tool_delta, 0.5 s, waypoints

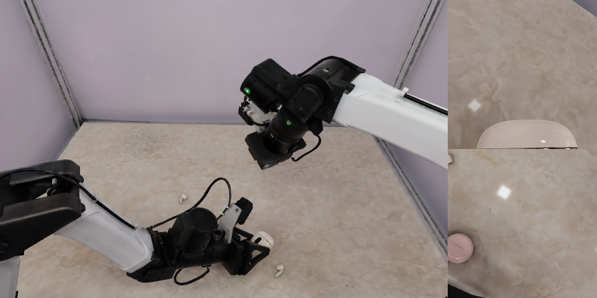R 82 416 444, -19 90 39, 86 -3 50, 0. L 74 588 345, 86 39 33, 47 -40 -79, 53. Camera 657, 0 66 75, 100 0 0

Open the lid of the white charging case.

R443435473549518424500 L540520419452541554489
